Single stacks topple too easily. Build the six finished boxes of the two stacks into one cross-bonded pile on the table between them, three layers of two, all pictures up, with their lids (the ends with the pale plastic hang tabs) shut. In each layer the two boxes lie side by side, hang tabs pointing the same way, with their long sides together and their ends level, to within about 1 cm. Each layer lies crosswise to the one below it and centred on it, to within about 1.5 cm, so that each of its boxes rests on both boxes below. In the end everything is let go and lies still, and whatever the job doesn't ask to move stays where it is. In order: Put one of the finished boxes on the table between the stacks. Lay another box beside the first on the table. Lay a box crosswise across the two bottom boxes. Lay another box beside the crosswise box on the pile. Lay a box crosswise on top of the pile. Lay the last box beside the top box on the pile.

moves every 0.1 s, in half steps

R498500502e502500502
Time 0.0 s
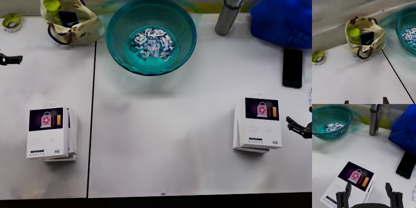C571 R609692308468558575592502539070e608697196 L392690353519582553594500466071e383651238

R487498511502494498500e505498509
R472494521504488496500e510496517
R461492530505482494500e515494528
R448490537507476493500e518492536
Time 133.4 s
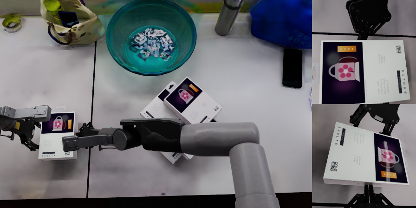C571 R434744302426564518495467594000e558672282 L403743299528595488506486401070e381643233

R481476490501498506500 L525492507503502494500
R481476490501498506500 L523492507503502494500
R481478488499496506500 L524492505501504494500
R481478488499496506500 L524492505501504494500
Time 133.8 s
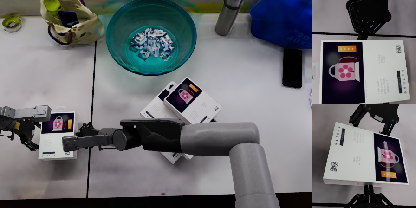C571 R434744302426564519495467594000e558672282 L403743299528595488506486401070e381643233

R481478490501496506500 L523492507501504494500
R481476492501498508500 L523492507501502494500
R481476490499498508500 L524492505501502494500
R481478490499496506500 L526494505501502494500
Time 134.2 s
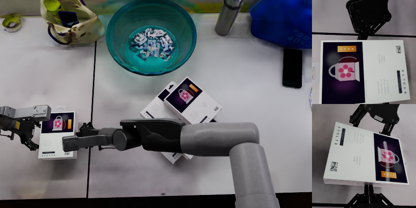C571 R434744302426564519495467594000e558672282 L403743299528595488506486401070e381643233

R481478488499496506500 L526494505501502494500
R481476490499498506500 L524494505503502494500
R481476490501498508500 L524492505503504494500
R479478488501496508500 L524492505501504494500
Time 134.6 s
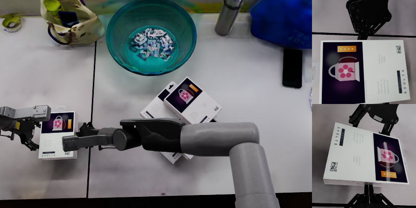C571 R434744302426564519495466594000e558672282 L403743299529595489506486401070e381643233

R481478488499496506500 L524492505501504494500
R481480488499496506500 L526492505501504494500
R481478490499498506500 L526492505501502494500
R481478490499498506500 L526492505501502494500
R493464489499496506500 L532478503501502494500
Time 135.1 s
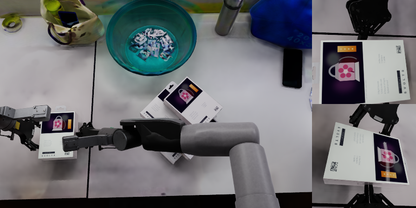C571 R434743302425564519495467594000e559672282 L403742299529595488506486401070e381643233

R503448490500496504500 L538462502501502494500
R517426494502494504500 L552438503503500494500
R525412495502494502500 L558424502503498494500
R530406497502494500500 L562418503505498494500
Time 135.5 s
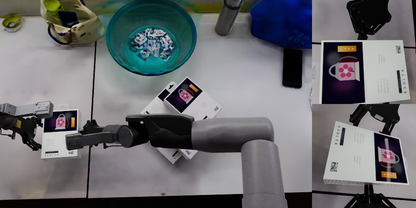C571 R440733301427566517492467594000e566665284 L410732298530595488509485402070e380642229

R528404497502492502500 L560418500505496494500
R528406497502492502500 L560418500503496494500
R530408497502492500500 L560418500503496494500e499476488
R533408495502492500500 L561422496503496494500
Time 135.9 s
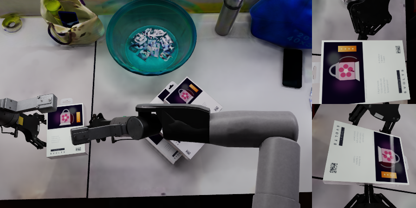C571 R449719302428568514488467594000e575655284 L419718297532594490514485402070e379639225

R533408493502492500500 L561422494502496496500
R525434495504490500500 L553444498502496496500
R517456494504490500500 L544466499504498496500
R513470491502492500500 L541480492502496496500
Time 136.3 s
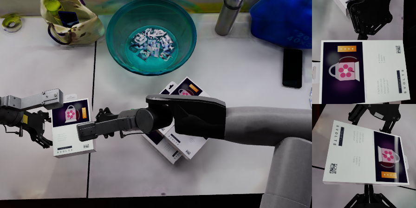C571 R456710303430570512483467593000e582648283 L426709296532594493519486403070e380635224

R513472491502492498500 L541480492500496496500
R515474492502490498500 L541478494500496496500
R509476491502492500500 L535482496e498512498
R509482491502492500500 L535486496502496496500e498514498
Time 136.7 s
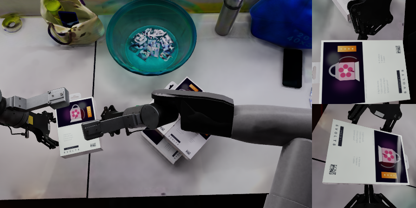C571 R461708304432572511479467592000e584644282 L431707295532594494522486403070e379636223

R513486489500490500500 L539494492501494494500
R515488488500490498500 L541496492501494494500
R515488488502490498500 L541494492500494496500
R513488487502490498500 L539494492500496496500
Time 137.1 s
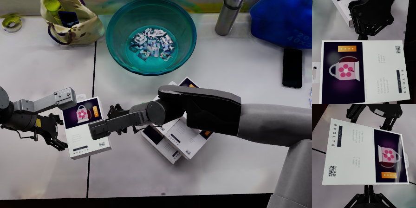C571 R467708304435575509474467591000e587641281 L437707294535594497529486405070e379637223

R509488487500490500500 L535494494502498496500
R509488487502490500500 L535494494502496496500
R511488487502490498500 L539494494500494496500
R514488485502488498500 L539494494500494496500
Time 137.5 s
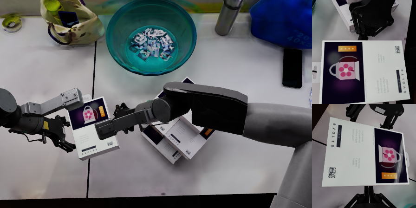C571 R472708305437578508469466589000e589639280 L443707293536593499534486407070e379637223

R514488485502488500500 L539494494502496496500
R514490485500488498500 L539494494502496496500
R510490483500490498500 L535494494502496496500
R508488485500490500500 L532494497502496498500
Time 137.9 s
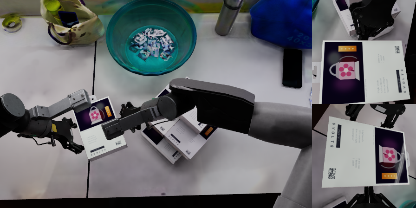C571 R477708305440580506464467587000e592637278 L448708292537593501538486409070e379637223

R510490485502488500500 L537494496502494496500
R512490485502488498500 L536494498502494496500
R512490483500488498500 L537494496502494496500
R512490483500488498500 L536494498502494498500
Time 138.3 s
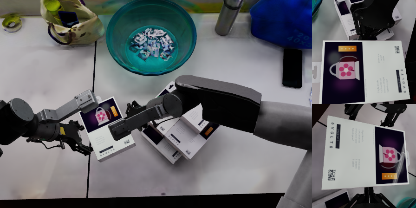C571 R481708306443582505460466585000e594635277 L453708291538592504544485411070e379637224

R508492483500490500500 L532494499504496498500
R508492483500490500500 L532492501504496498500
R510492481500488498500 L536492500504496496500
R512492481502488498500 L536492502504496496500
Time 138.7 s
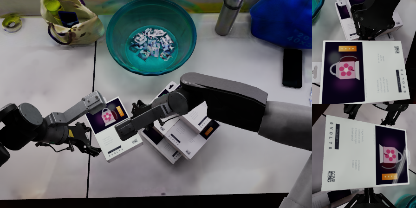C571 R486708307446584504455467583000e596634276 L460708290538592506549486414070e380637227

R512492481502488500500 L536494502504494496500
R512492479500488498500 L538494502504494496500e506480517
R508492479500490498500 L532492503504494496500e506476515
R506492481500490500500 L531490507506494499500
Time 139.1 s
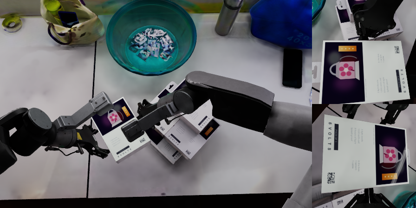C571 R491708307448585504451466580000e598632274 L465708289539592509554485417070e381634229

R510494481500488500500 L534490506506494497500
R512496479500488498500 L535492508506494497500
R514496481500490498500 L537490510506492497500
R514494479500488498500 L537492510506492497500
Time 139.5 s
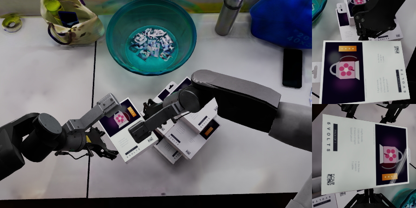C571 R496708308451587504446466577000e600631272 L471709288539591511558485420070e382632233

R508494479500490500500 L531490511506494497500
R506496479500490500500 L529490511506494497500e514474520
R510496479500490498500 L533490512506494497500e516470522
R512494479500488500500 L533490512506494499500
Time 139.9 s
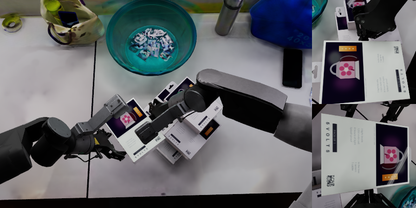C571 R501709308453588504443466575000e602630271 L477709287539591513561485423070e385628237

R512494479500488500500 L535492512506492499500
R512496479500490498500 L535492514506492497500
R508496477500490500500 L527490513506494497500
R508498477498490500500 L529490513506494497500
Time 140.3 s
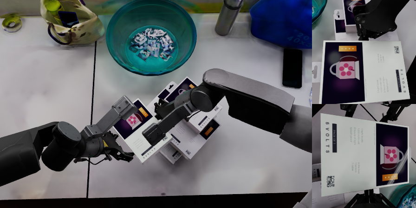C571 R505709308455589504439466572000e604630269 L482709286539591515565485425070e388625242

R512498477498492500500 L533490516506492497500
R512498479500492500500 L534490518508492499500
R512498477500490500500 L532490517508494499500
R515498475498488500500 L535490516508494497500
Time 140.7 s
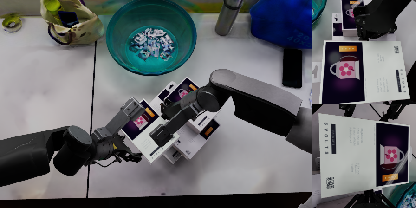C571 R510709309457590505437466570000e607629266 L488709286538591518568486428070e392622247

R510498477498490500500 L530490517506494497500
R510498477498492500500 L530490517506494497500
R512498479498492500500 L532488519506492497500
R514498477498492500500 L534488520506494497500
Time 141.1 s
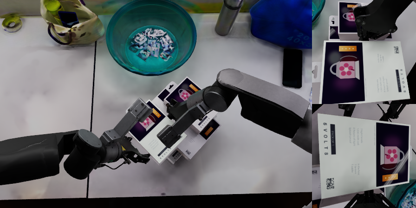C571 R515709309458591505435466568000e609629264 L493710285538590519570485430070e397620252

R514500477498492500500 L534488520508494497500
R512498477500492500500 L534490520508494497500
R510498477498492500500 L532490519506494499500
R501510476496492502500 L520500520506496499500e512516521
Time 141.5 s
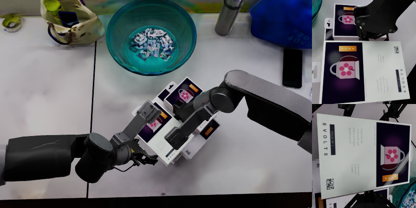C571 R520709308460591506433466566000e611630262 L498710284537590520572486432070e401619257

R492522479498494504500 L511510525508496497500e500528516
R488518477496494504500 L508506523505496494500
R489518475494494503500 L506506521504498496500
R486520476496494504500 L503510524506498499500
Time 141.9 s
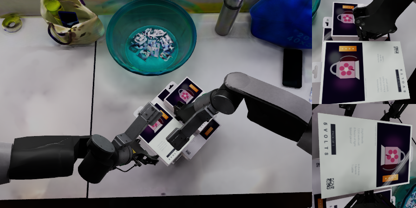C571 R520713309459591506433466566000e612631262 L499714285538590521571486431070e401622259

R486524476496494502500 L506514523504496496500
R485522474496494502500 L506512523504496496500
R484520476496496504500 L504508523506496499500
R486514476496496504500 L505502525506496499500e497520506
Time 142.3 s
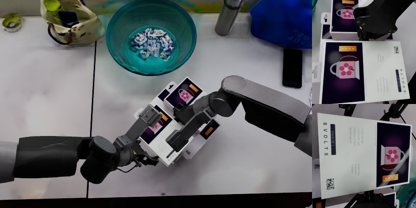C571 R520717309459591506433466566000e611632263 L499718284537590521572486432070e402625261

R487512474494494501500 L505502525506496497500e495524506
R486514476496494502500 L505502525506496497500
R486514476496494504500 L505500525506496497500
R485512474496496504500 L505500525506498497500
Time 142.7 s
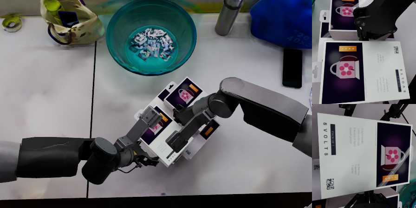C571 R520720309460591506433466566000e611633263 L499721284538590521572486432070e402628262

R484510476496496504500 L505500525506498497500
R484510476496494504500 L505500525506496497500
R485510474494494503500 L506500523504496496500
R485508474494494503500 L505498525506496499500e498516502
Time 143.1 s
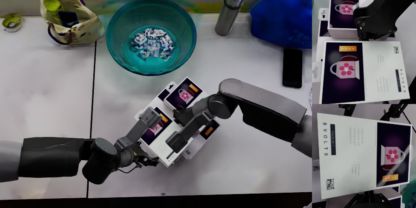C571 R520722309460591506433466566000e611634264 L499723284538590521572486432070e402629263

R484506476496494504500 L505498525506498499500e498518502
R484508476496494504500 L505496525506498497500
R484508476496494504500 L505496527506496497500
R485508474496494502500 L505496525506496497500
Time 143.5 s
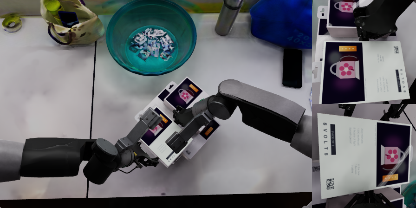C571 R520723309460591506433466566000e611634264 L499724284538590521572486432070e402632263

R485508474496494502500 L505496525506496497500
R485508474496494504500 L505496525506498497500
R485508474496496504500 L505498527506498497500
R485508474494496503500 L505498525506496499500
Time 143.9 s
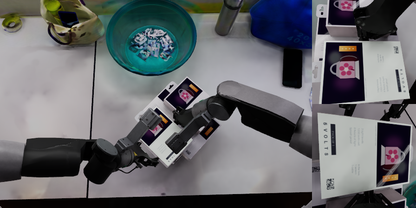C571 R521725309460591506433466566000e610635264 L499726284538590521571486431070e402633263

R485504474494494503500 L505494525506496499500
R483502474496494504500 L505490525506496497500e498508500
R483500474496494504500 L505490525506496497500e496508498
R485500474496494504500 L505488525506498497500
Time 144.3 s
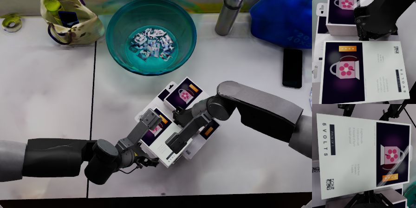C571 R520725309460591506433466566000e610635264 L499726284538590521572486432070e402634264

R485500474494494503500 L505488525506498499500
R485500474494494503500 L505488525506498499500
R485498474496494504500 L505486527506498497500
R485498474496494504500 L505486527506498497500
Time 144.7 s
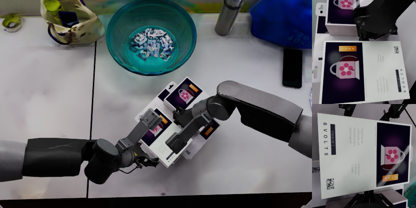C571 R520725309460591506433466566000e610635265 L499726284538590520571485432070e402634264

R485498474496494504500 L505486527508496497500
R485498474496494504500 L505488527508496499500
R485498474496494504500 L505488525506498499500
R485498474496494504500 L505488525506498497500
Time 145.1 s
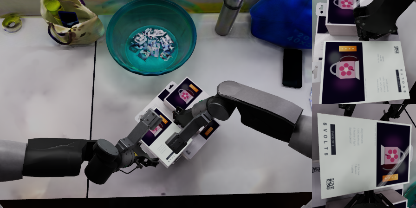C571 R520725309460591506433466566000e610635264 L499726284538590520572486432070e402634264

R485498474496494504500 L505486525506498497500
R485498474496494504500 L505486525506496497500
R485498474496494504500 L505488525506496497500
R485498474496494504500 L505488525506498497500
R488498481496496502500 L504490519506498499500
R493498487496498502500 L505494513504498498500
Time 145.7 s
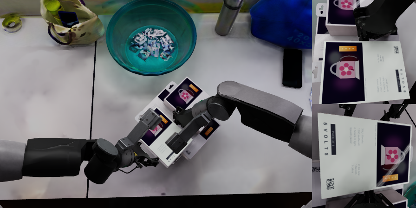C571 R521725309460591506433466566000e610635264 L499726284538590520571485432070e401634263

R501498494498500500500 L503494510502498498500
R506496503 L503496506
R506484505 L501496506
R505474507 L501496506
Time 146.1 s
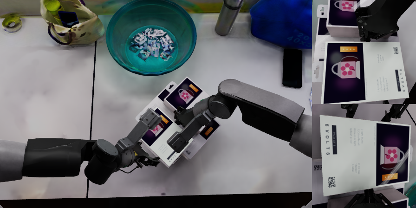C571 R522725309460592504432467566000e610635264 L500726285539590521572485432070e401634264

R503470508 L500498504
R505470511 L502498504
R505468511 L502498504
R505466513 L501498506
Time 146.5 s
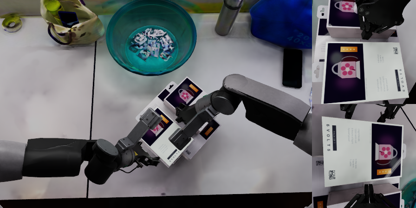C571 R523719310460592504432467566000e611633263 L500726285539590522572485432070e401635264

R503472510 L501500506
R505472509 L505500507e502512504
R505468509 L509500509e505514507
R505466511 L511500511
